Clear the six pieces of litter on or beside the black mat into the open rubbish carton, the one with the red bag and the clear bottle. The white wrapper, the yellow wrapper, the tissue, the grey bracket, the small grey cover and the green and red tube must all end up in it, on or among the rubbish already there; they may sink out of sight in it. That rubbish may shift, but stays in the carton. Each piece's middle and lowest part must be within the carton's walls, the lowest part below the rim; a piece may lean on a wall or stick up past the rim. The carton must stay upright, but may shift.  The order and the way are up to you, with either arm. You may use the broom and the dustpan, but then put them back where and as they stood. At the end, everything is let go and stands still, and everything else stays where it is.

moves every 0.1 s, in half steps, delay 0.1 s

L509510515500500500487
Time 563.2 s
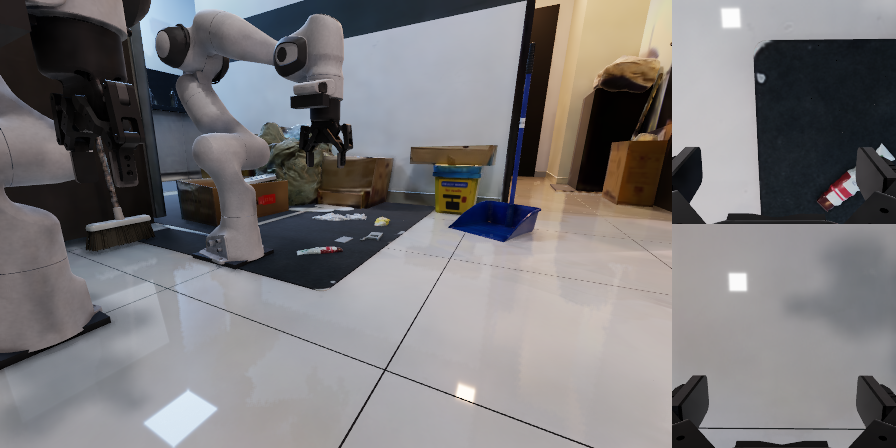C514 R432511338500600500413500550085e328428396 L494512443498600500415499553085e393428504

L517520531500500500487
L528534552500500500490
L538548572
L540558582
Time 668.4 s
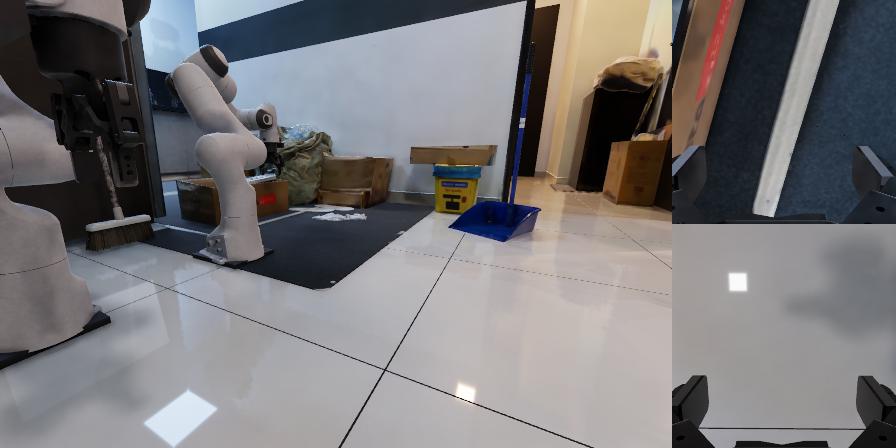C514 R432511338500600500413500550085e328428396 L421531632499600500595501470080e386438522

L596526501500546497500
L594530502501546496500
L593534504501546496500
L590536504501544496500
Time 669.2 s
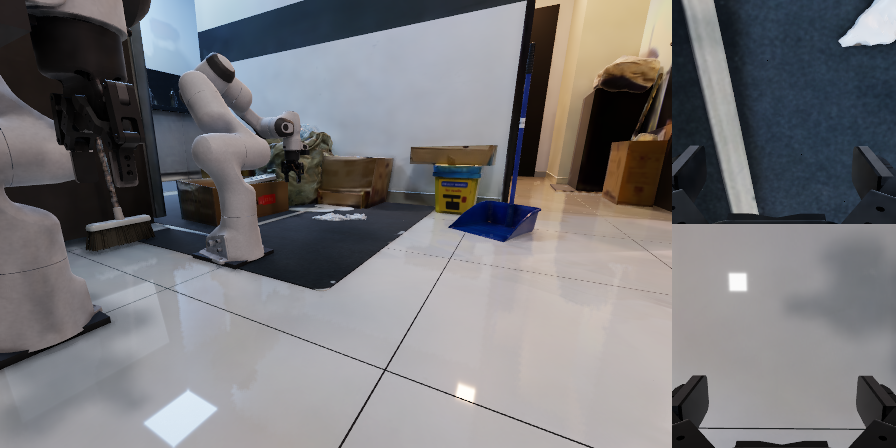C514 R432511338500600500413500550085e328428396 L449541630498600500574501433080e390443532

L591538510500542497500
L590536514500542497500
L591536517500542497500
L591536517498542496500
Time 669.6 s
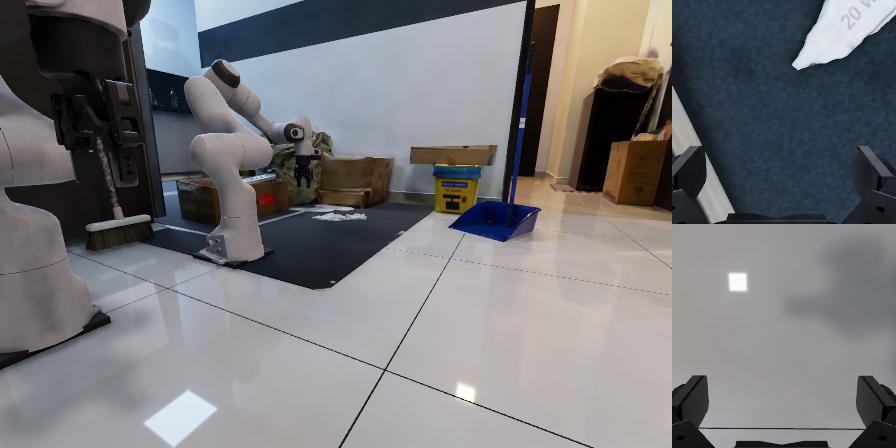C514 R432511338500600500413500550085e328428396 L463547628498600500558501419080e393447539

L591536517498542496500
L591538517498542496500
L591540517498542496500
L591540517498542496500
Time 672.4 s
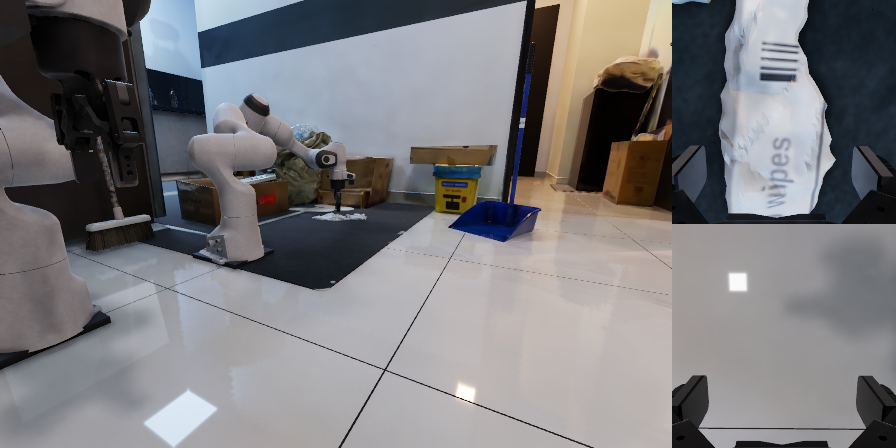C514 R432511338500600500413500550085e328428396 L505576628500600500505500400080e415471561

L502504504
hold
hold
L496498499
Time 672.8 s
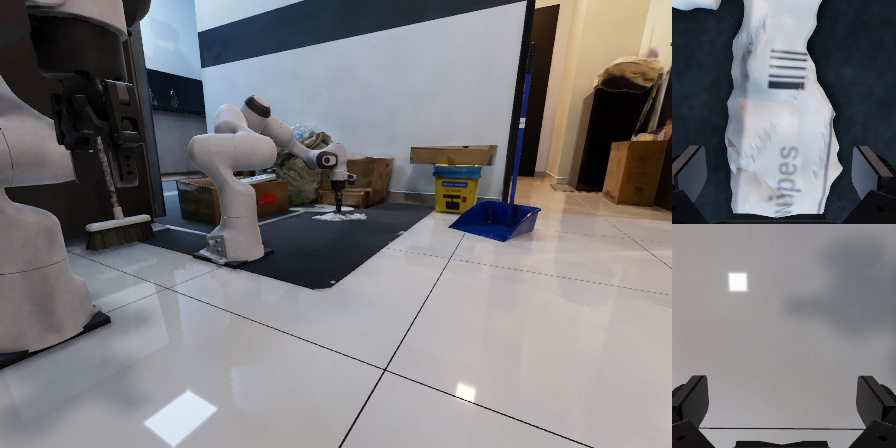C514 R432511338500600500413500550085e328428396 L506577629501600500506500400080e415473562

L494496498
L495496496
L495496496
L497496498
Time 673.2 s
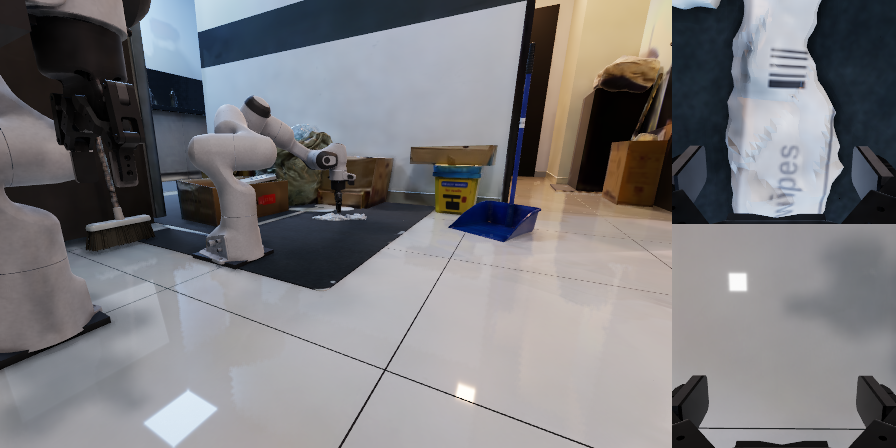C514 R432511338500600500413500550085e328428396 L505577629501600500505500400080e415473562

L497496498
L498496499
L498496499
L498496499
L498496499
L498496499
L498496499
L498496499
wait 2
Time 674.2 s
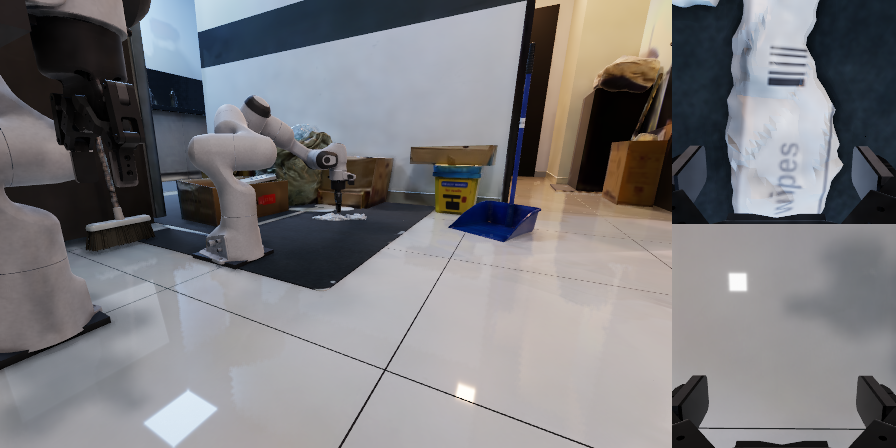C514 R432511338500600500413500550085e328428396 L505576629500600500505500400080e415473561

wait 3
L501516496
L501532496
L501546496
L502556497
L507556501
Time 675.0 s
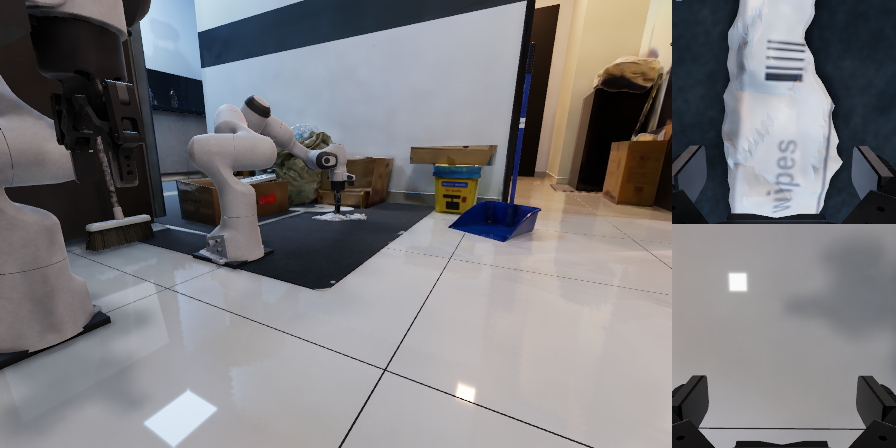C514 R432511338500600500413500550085e328428396 L504578629499600499505499400080e415473562

L513550503
L516538505
L517526508504496495500
L517518511504496495500
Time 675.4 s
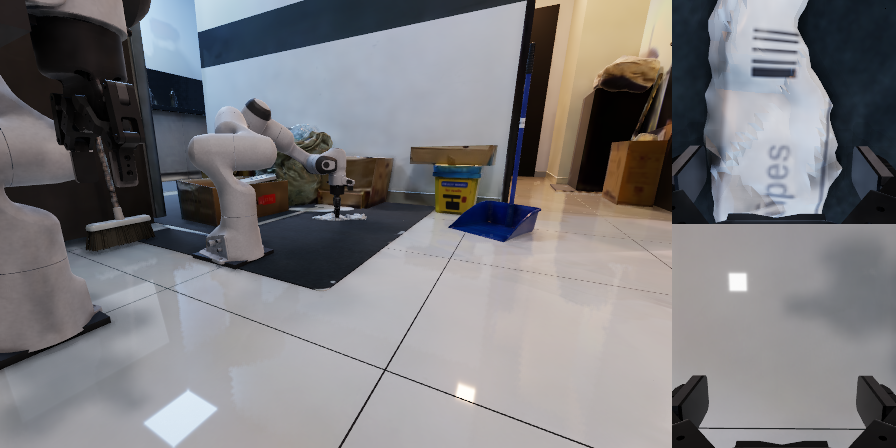C514 R432511338500600500413500550085e328428396 L503583627498600498504498400080e415475562

L516516512504496495500
L514516511502496497500
L514516511502496497500
L513516510504496498460
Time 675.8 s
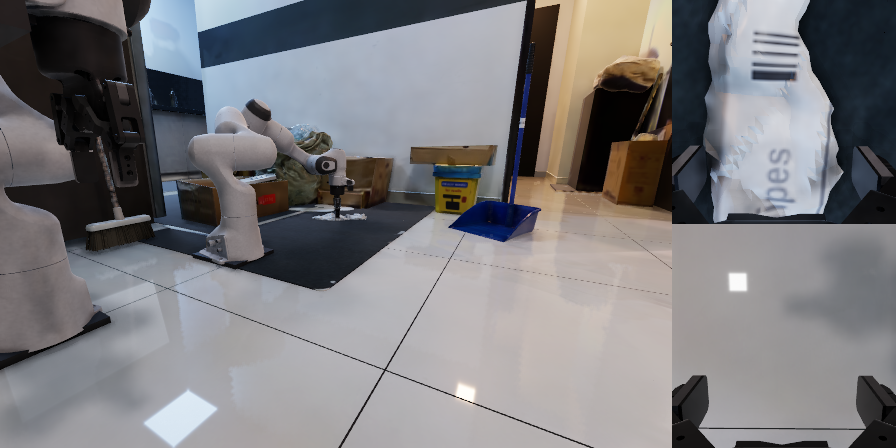C514 R432511338500600500413500550085e328428396 L504583628499600498504499400080e416476563

L512512507502496497460
L508508503501498498460
L503502502500498500460
L500500503500500500460
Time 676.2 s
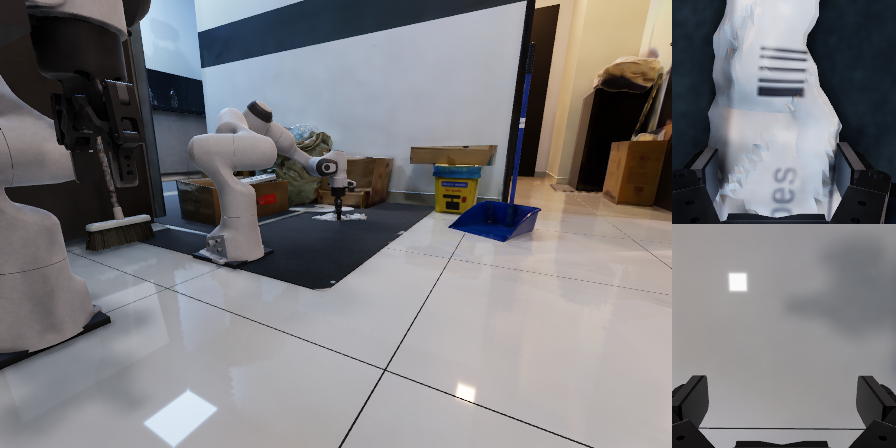C514 R432511338500600500413500550085e328428396 L505585628500600500506500400055e416477563

L499498502500500500460
L497498498500500500460
L498500496499500502461
L498500496499500502461
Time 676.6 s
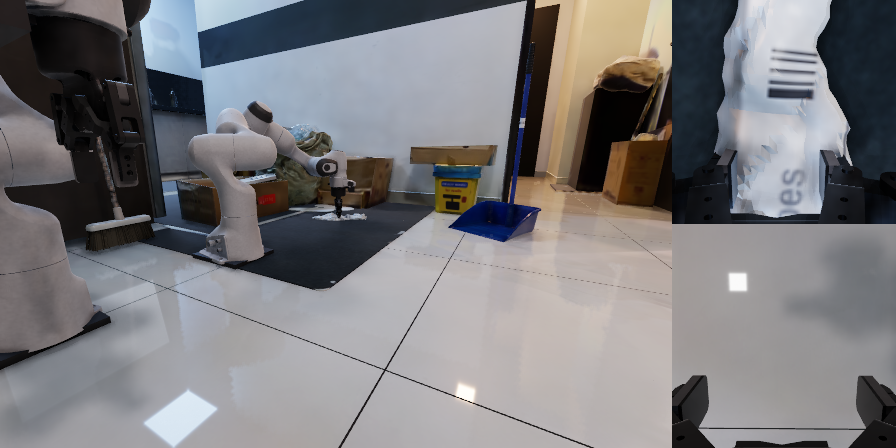C514 R432511338500600500413500550085e328428396 L505585629500600500506500400039e417477563

L498500496499500502461
L498500496
L498500496
L498500496
L498500496
L498488496
L498476496
L498452496
L497430498
L496398499
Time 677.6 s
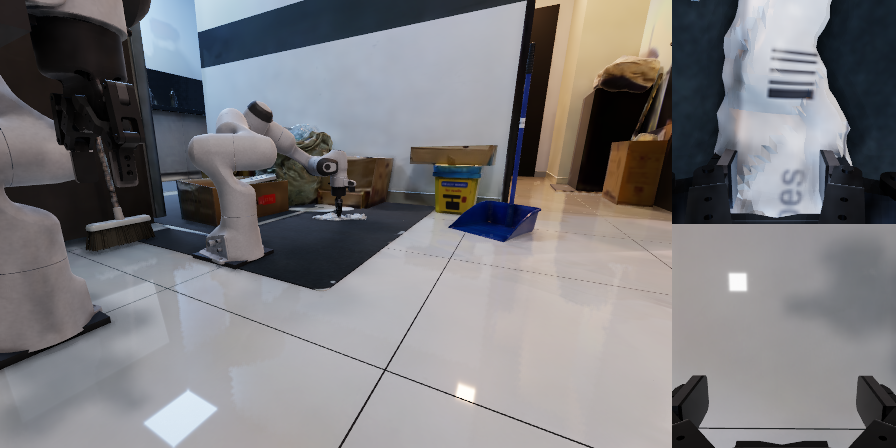C514 R432511338500600500413500550085e328428396 L506584629500600500506500400039e417476563

L491376498
L488396499
L486424495
L486458492
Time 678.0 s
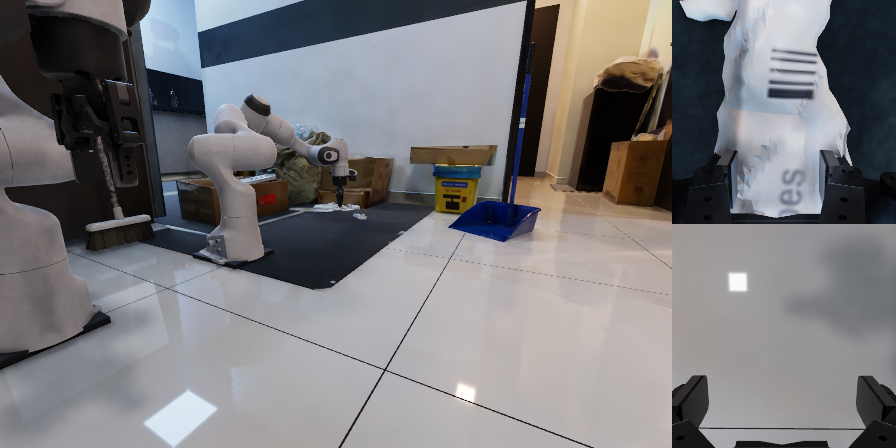C514 R432511338500600500413500550085e328428396 L507570630500600501508501400039e416471561

L487480487
L488490486497506498490
L488490486497506498490
L490490487497504498490
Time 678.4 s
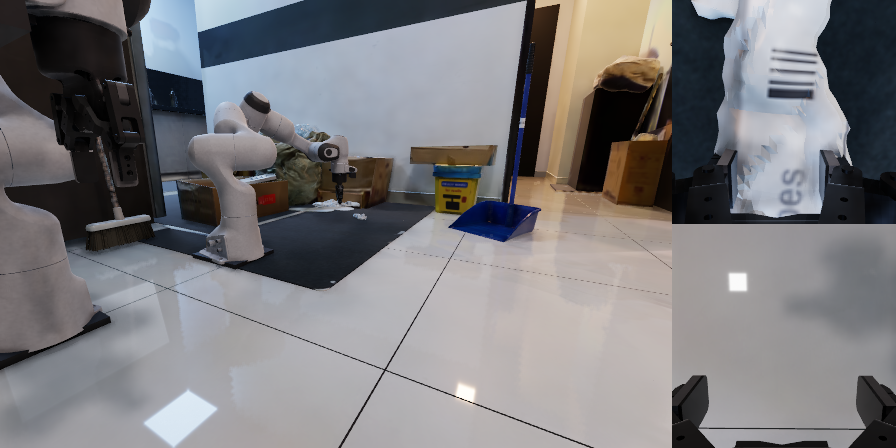C514 R432511338500600500413500550085e328428396 L506568630499600501508501400039e416469560

L491488488
L492488491
L495488494
L497492498
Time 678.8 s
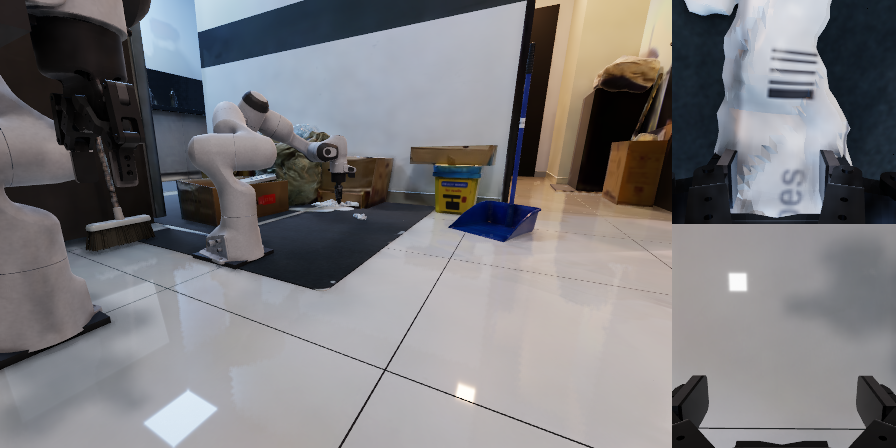C514 R432511338500600500413500550085e328428396 L505567629500600499507499400039e415469560

L501496498
hold
hold
L503502502
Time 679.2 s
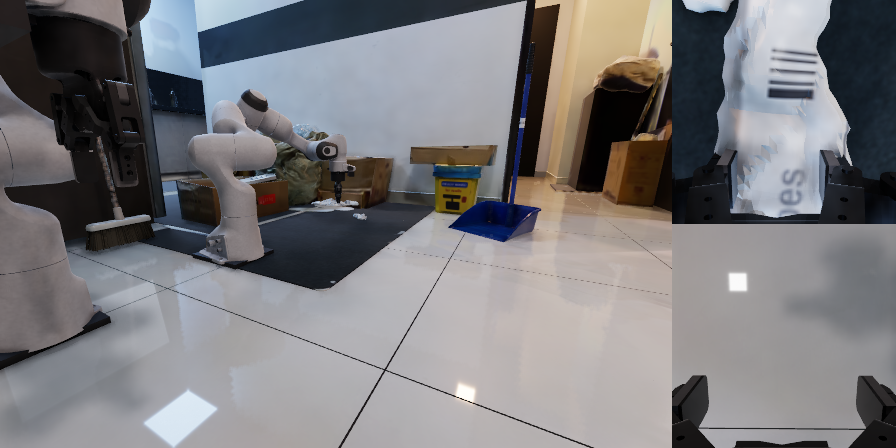C514 R432511338500600500413500550085e328428396 L505566628500600499506499400039e414468559

L502502504
L502502504
L502502504
L502502504
L502502504
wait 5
L481486505
L461472508500498500490
L431450510500492500490
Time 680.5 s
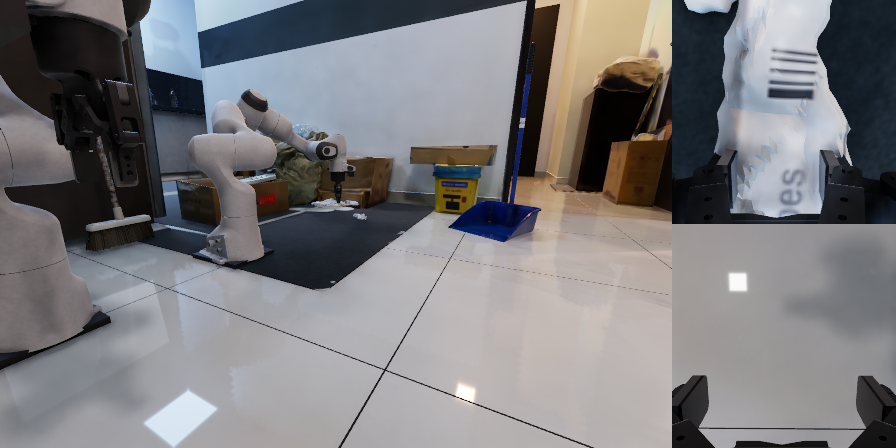C514 R432511338500600500413500550085e328428396 L504566629500600500506500400039e413467559

L410430509500490500490
L385410505500486503490
L370400498499484504490
L361396494498482506490
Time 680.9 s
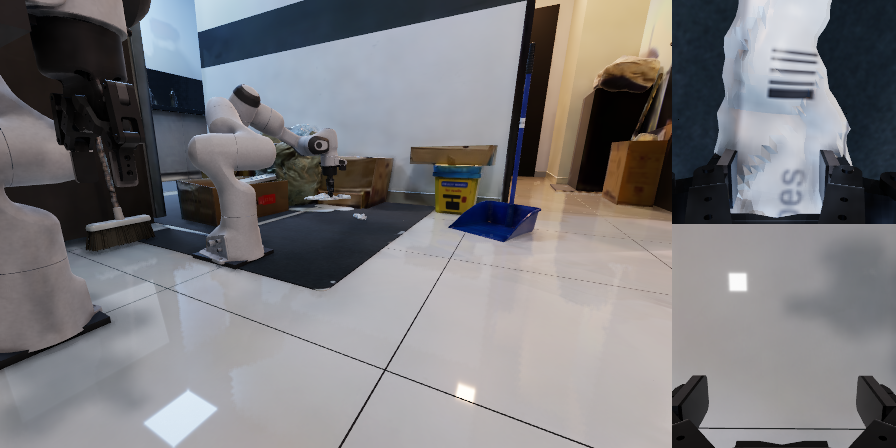C514 R432511338500600500413500550085e328428396 L493557634503600500514500401039e406463555

L358394491498482506490
L359396490498482506490
L360398488498482506490
L362402489498482506490
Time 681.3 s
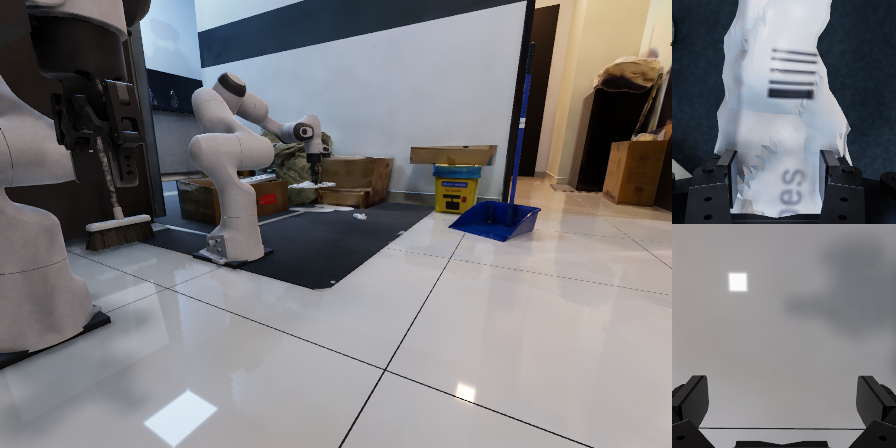C514 R432511338500600500413500550085e328428396 L473542637503600500526500403039e396454546

L363404490498482506490
L377420489498486506490
L392434490498488506490
L403452488498488506490
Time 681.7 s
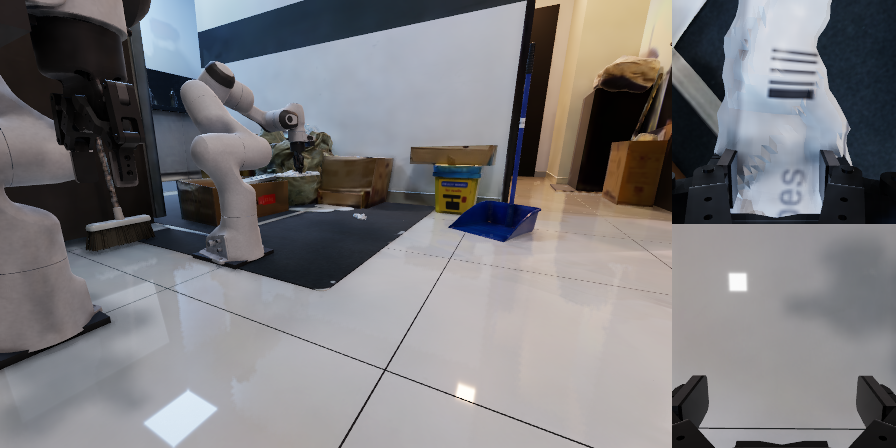C514 R432511338500600500413500550085e328428396 L453529639503600501536500407039e389448537

L407462489498488506490
L406470491496488505490
L404476494496488505490
L401480494495488504490
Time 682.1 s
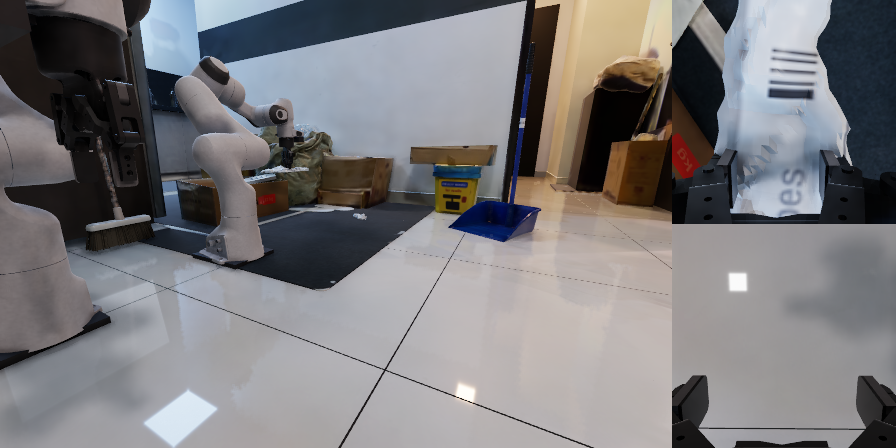C514 R432511338500600500413500550085e328428396 L439524640502600502544501410039e385446532

L401482497495486504490
L400484499496486502490
L400488501498486503490
L399490503496486502490
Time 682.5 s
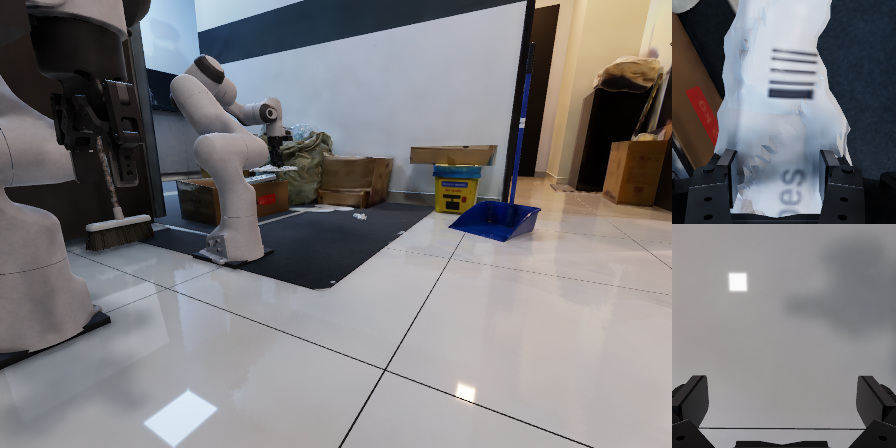C514 R432511338500600500413500550085e328428396 L425523641501600502551501414039e382445528

L399492503496486502490
L399492503496486502490
L401492504496486502490
L401492504496486502490
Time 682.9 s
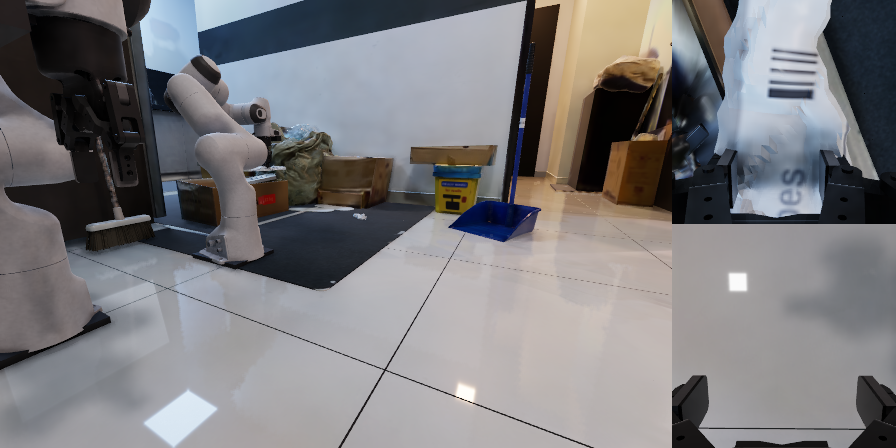C514 R432511338500600500413500550085e328428396 L409523643501600502558501419039e379446526

L402492505494486501490
L402494505494486501490
L405494505496486499490
L405496505496486499490
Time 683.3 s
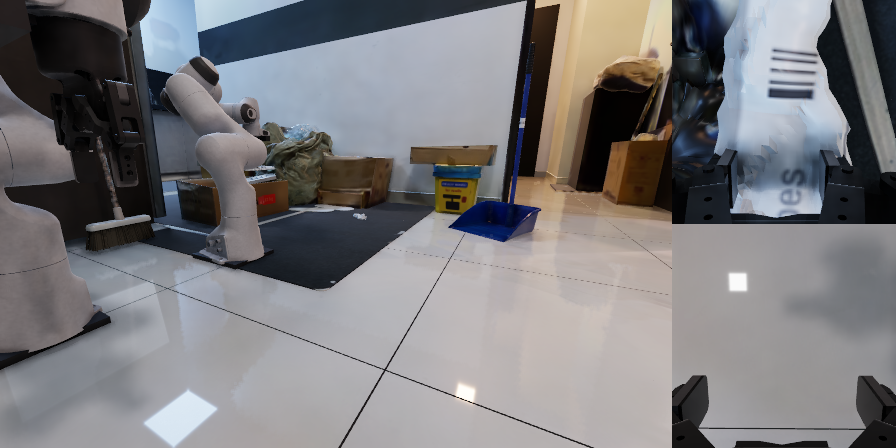C514 R432511338500600500413500550085e328428396 L394522644499600502565502424039e377447525

L404498507495488496490
L404502507495488496490
L404508509495486496490
L413526508495490496490
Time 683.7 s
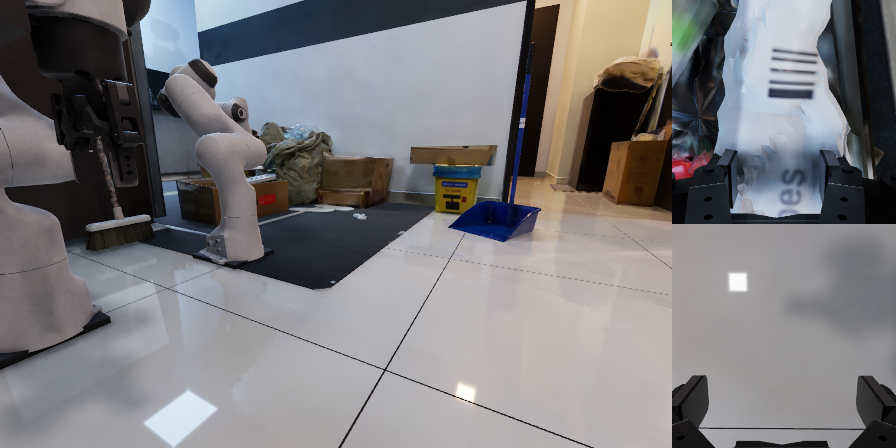C514 R432511338500600500413500550085e328428396 L380522646499600502571502430039e375449525

L417542509495492496490
L438566508494498498490
L453584509
L474596510
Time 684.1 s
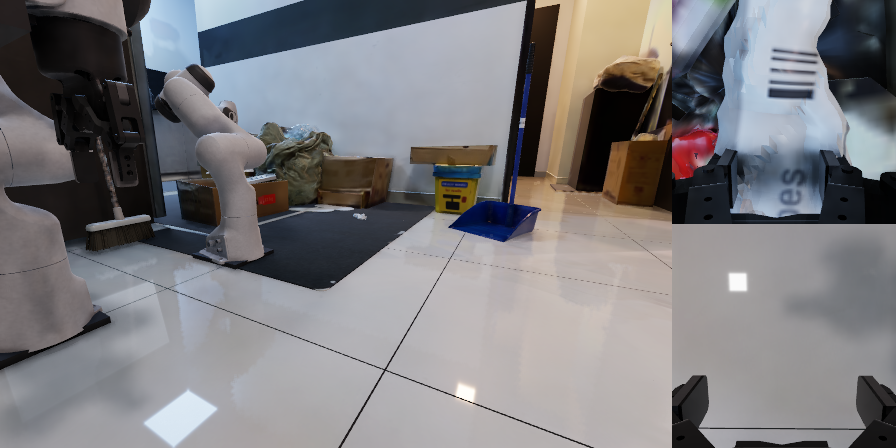C514 R432511338500600500413500550085e328428396 L367527646500600501575500434039e372452526

L487602513
L496604512
L500602510
L501576506
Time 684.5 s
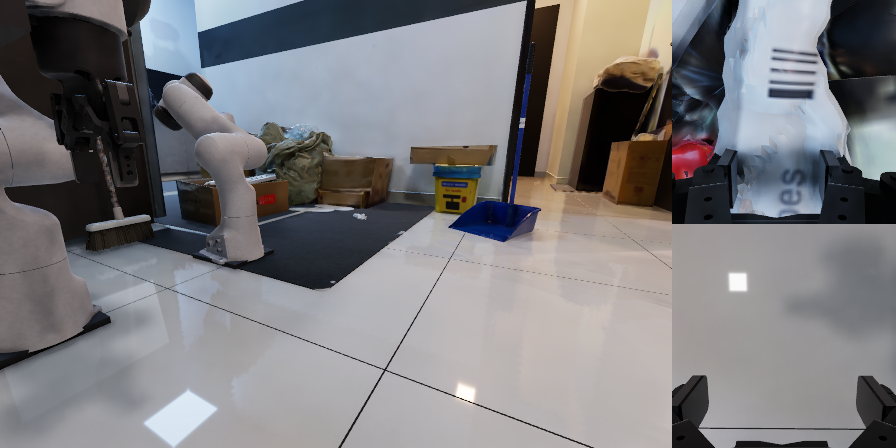C514 R432511338500600500413500550085e328428396 L365541647501600499575499434039e369458529

L502568504
L500558503
L502554501
L502550501
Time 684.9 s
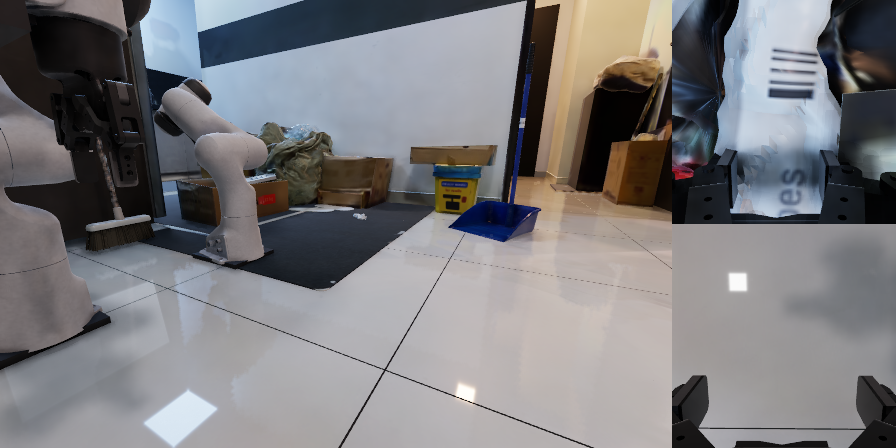C514 R432511338500600500413500550085e328428396 L365551647502600499574498433039e367463530

L504538501
L503534502
L502530501
L502530501
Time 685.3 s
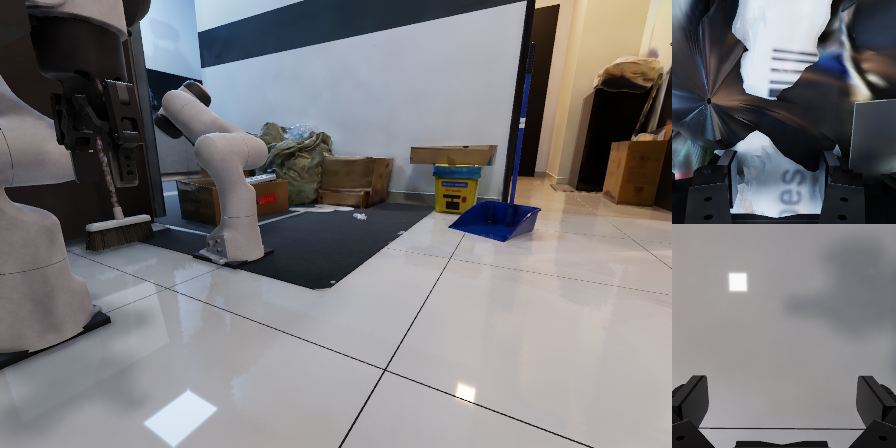C514 R432511338500600500413500550085e328428396 L365556647502600499574498432039e366465531

L503530500
L503532500
L504532501
L504528501
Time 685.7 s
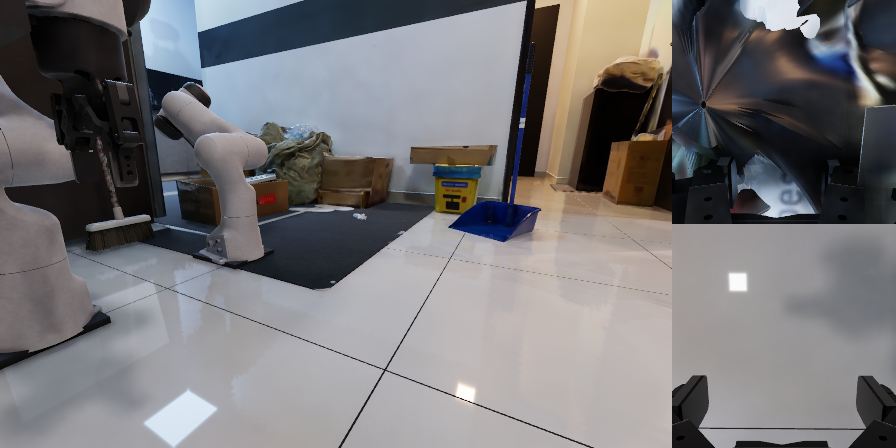C514 R432511338500600500413500550085e328428396 L365559647502600499574498432039e366466531

L504520501502498504540
L504516501502498504540
L503512500500496503540
L501510498500496503538
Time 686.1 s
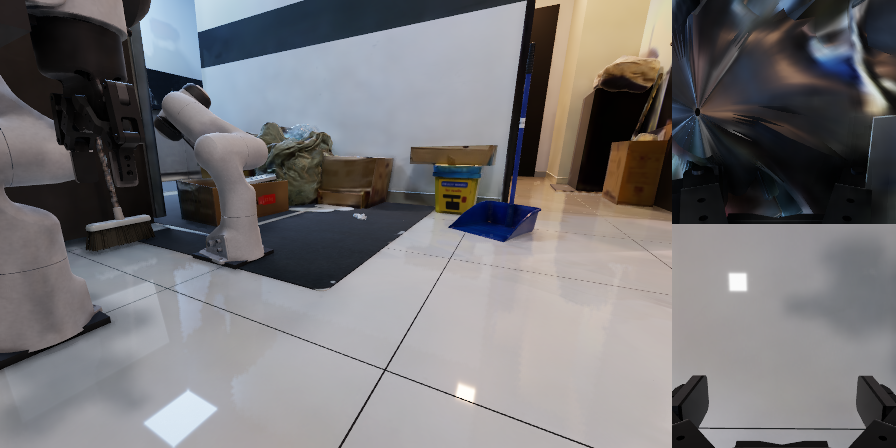C514 R432511338500600500413500550085e328428396 L365560648502600500574499432051e366466532

L501510498500498503530
L503510500500498503522
L503508500500500500513
L503504500500500500505
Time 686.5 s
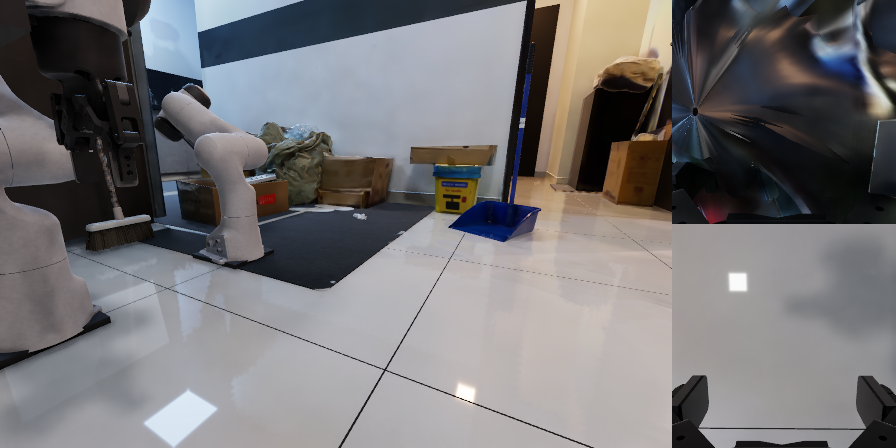C514 R432511338500600500413500550085e328428396 L365561647500600500574500433082e366467532

hold
L502496501
L502496501
L502496501
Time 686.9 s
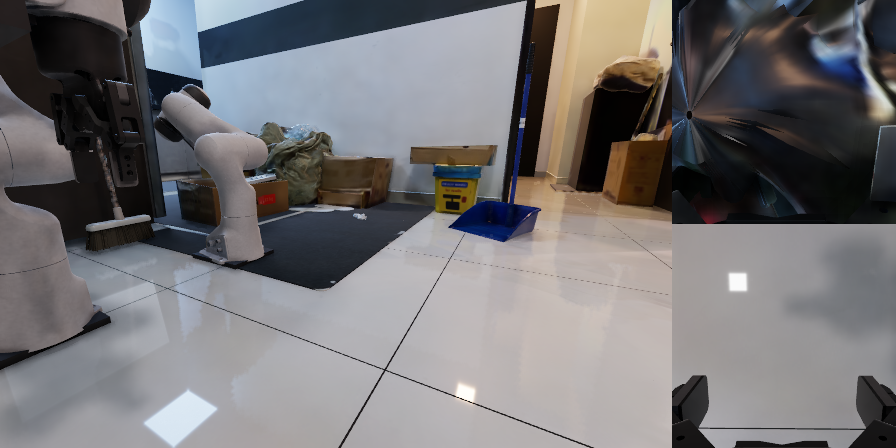C514 R432511338500600500413500550085e328428396 L365562647500600500574500433084e365467532

hold
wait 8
L501480498
L501460498
L500430497
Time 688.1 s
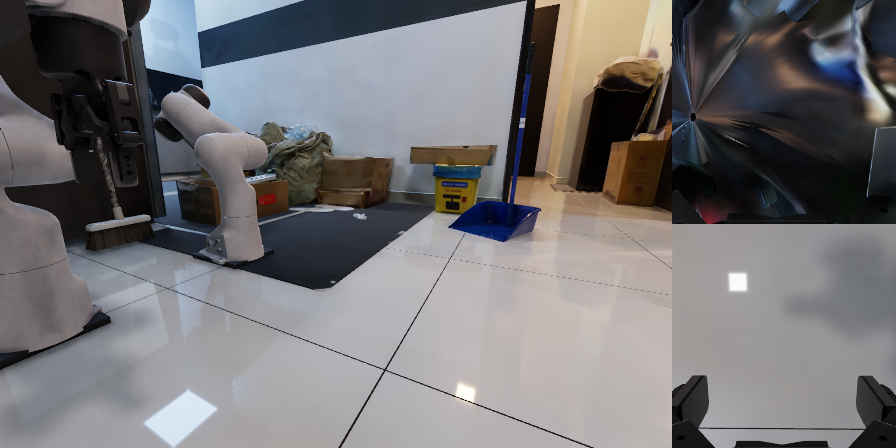C514 R432511338500600500413500550085e328428396 L365561648500600500574500433084e365467531

L496406495
L503376492
L512356491
L548356487496512502500
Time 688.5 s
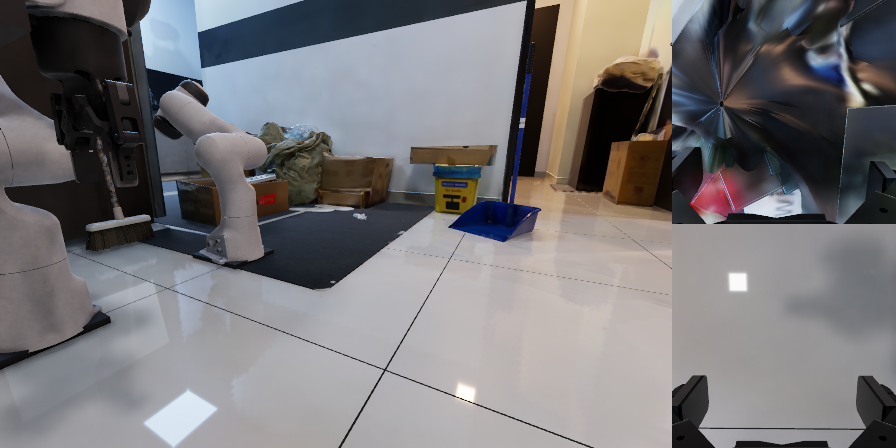C514 R432511338500600500413500550085e328428396 L366549649501600502575500434084e366464530

L582366482496524502500
L600408479496532502500
L604446474495536504500
L600480471493538502500
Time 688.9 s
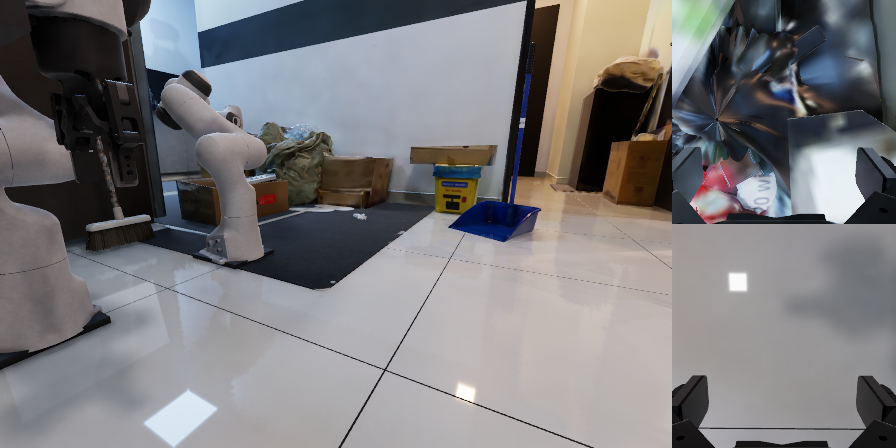C514 R432511338500600500413500550085e328428396 L376530649501600503569502428084e370456528

L597500469493538502500
L598504472494538501500
L598504475494540501500
L597500479496540502500
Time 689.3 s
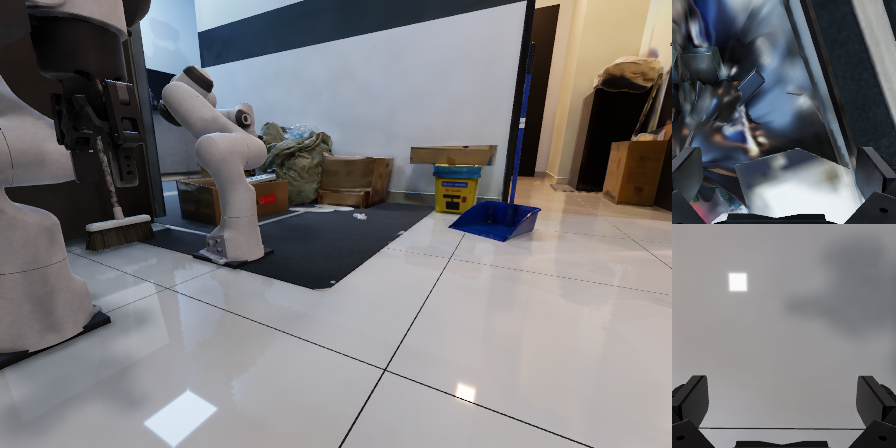C514 R432511338500600500413500550085e328428396 L392529647501600501556501417084e372454528

L597498482498540503500
L596498483498540503500
L595500482498540503500
L593504484499540504487
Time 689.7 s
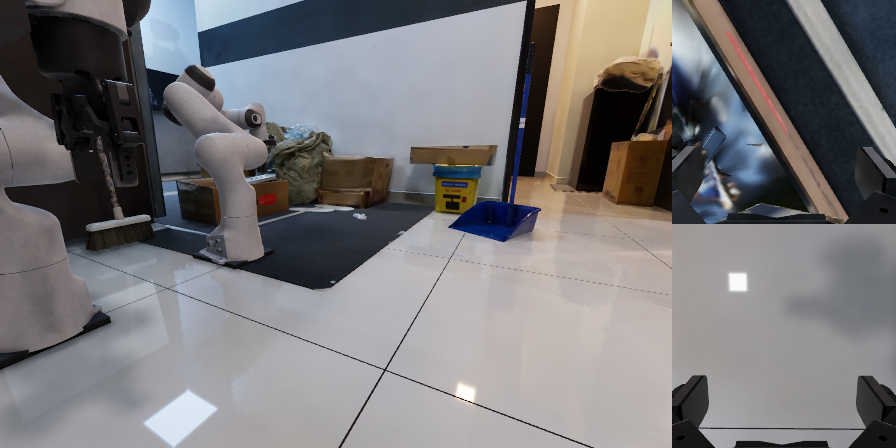C514 R432511338500600500413500550085e328428396 L407529645502600501540500408084e374453529

L592506485499538504487
L591510487499538504491
L591514490501540506500
L591518490501540506500
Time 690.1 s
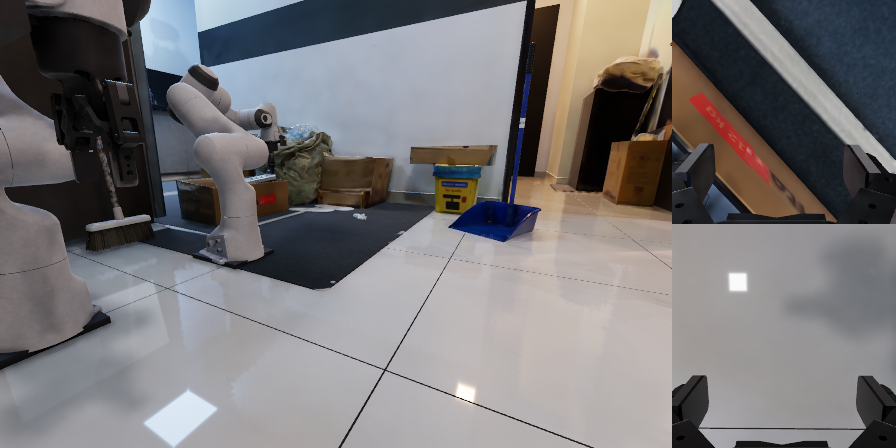C514 R432511338500600500413500550085e328428396 L421529643502600499524499403071e377453532

L593522491502540504500
L592526493502540501500
L593528494502540501500
L592534495500538500500
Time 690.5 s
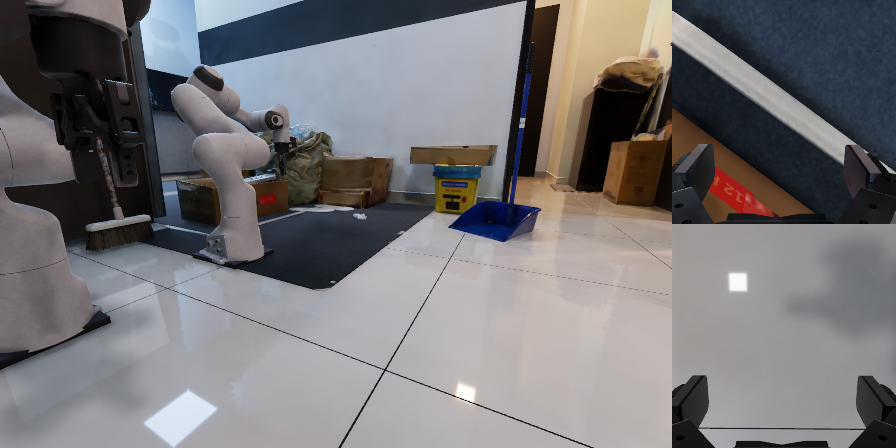C514 R432511338500600500413500550085e328428396 L436531641500600500506500400072e381453535

L594538497500538500500
L594540497500538500500
L594544497500538500500
L592544498500538500500
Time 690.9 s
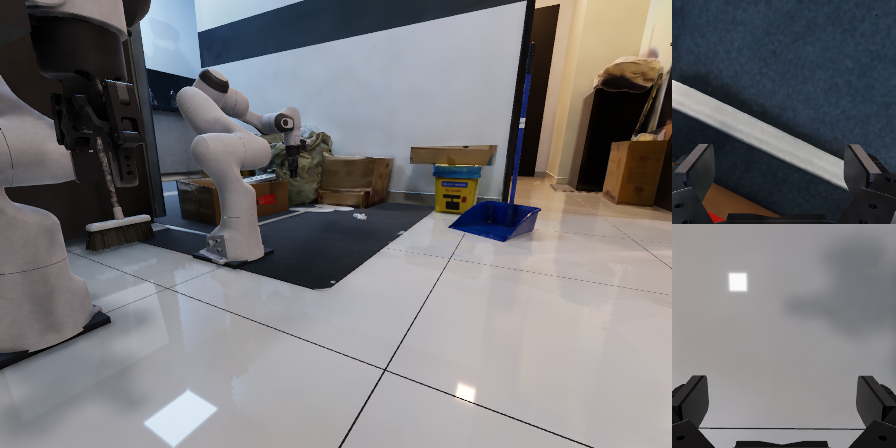C514 R432511338500600500413500550085e328428396 L450535639500600500490500401072e385455540

L592544498500538500500
L593544501500538500500
L592544503500538500500
L592542505500538500500
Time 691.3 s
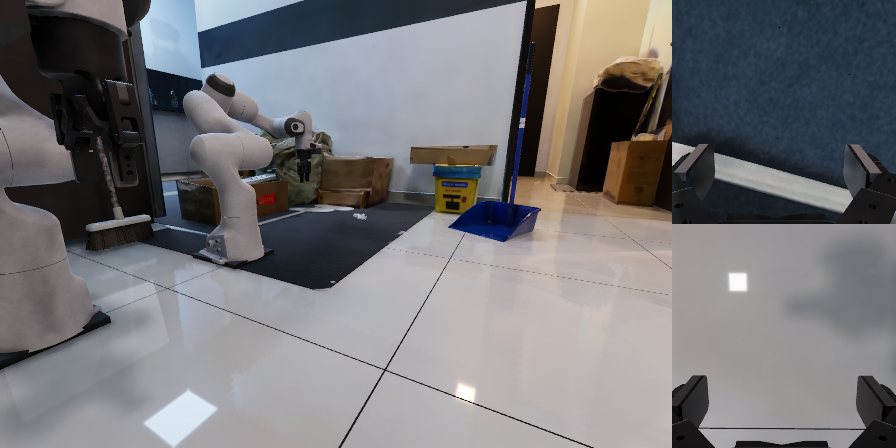C514 R432511338500600500413500550085e328428396 L464540637500600500473500404072e389458545

L594540507501538498500
L592540508501538498500
L592540508498538499500
L592540508498538499500
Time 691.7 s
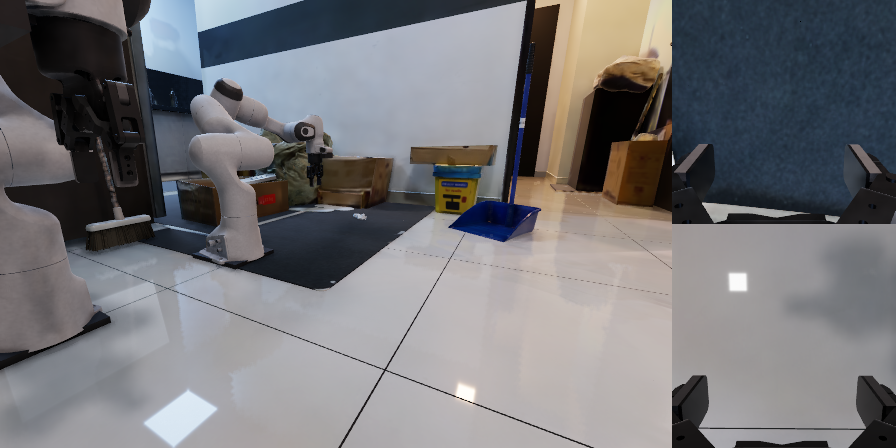C514 R432511338500600500413500550085e328428396 L478544635500600500457500410072e395461551

L594540509500536500500
L595540508500536500500
L595540508500538500500
L597540509499538502500
